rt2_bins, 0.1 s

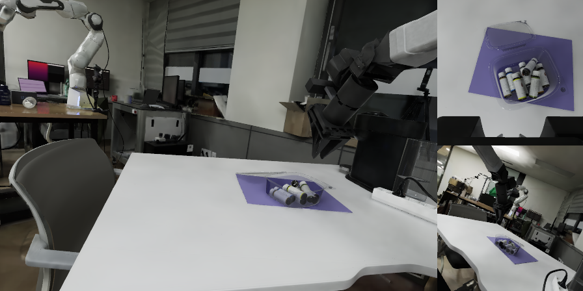R 482 -15 185, 64 -3 -77, -3 -100 2, 21. Camera -1 392 294, 94 -28 -20, -26 -96 12

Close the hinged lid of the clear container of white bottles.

0 142 127 117 128 131 128 238
